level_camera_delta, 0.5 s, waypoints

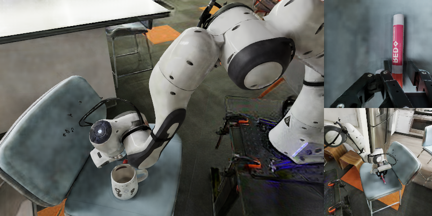R -131 750 478, 8 93 36, 98 0 -21, 34. Camera 759, 2 68 73, 100 -3 0

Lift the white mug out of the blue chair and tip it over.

R513445491492518506508
